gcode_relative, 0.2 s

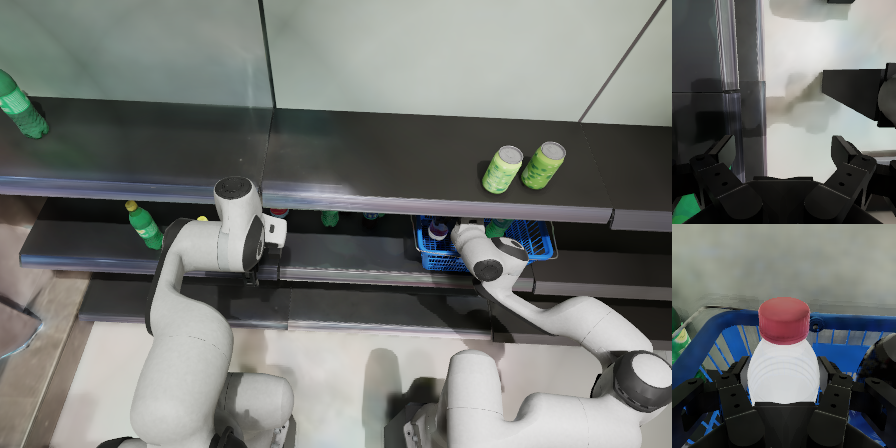R 627 -302 181, 89 10 -44, 11 -99 -2, 58. L 324 251 303, -1 0 -100, -100 -1 1, 85. Camera -137 47 1250, 54 1 -84, 5 -100 2

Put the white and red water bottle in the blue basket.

T1 G91 G1 X0.6 Y-0.1 Z-6.1 A-0.9 B-0.1 C-0.4 S18.8
